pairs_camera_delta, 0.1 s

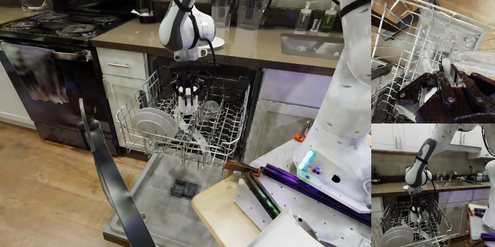R 13 -86 911, 6 89 44, -100 6 1, 16. Camera 387, 0 -80 -61

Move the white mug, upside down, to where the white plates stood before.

position x=+19 y=+33 z=-54 rotation rx=-0.9 ry=+13.8 rz=+11.3 grip=-16
